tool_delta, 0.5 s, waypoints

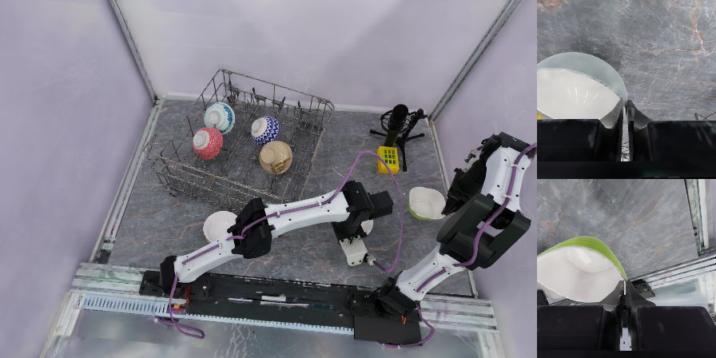R 519 786 367, -2 100 -2, 82 1 -57, 3. L 220 863 349, 7 100 1, -97 7 -25, 5. Camera 940, 1 86 51, 100 -1 0

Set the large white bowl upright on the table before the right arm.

R500500500500502499497 L498501515500500498495
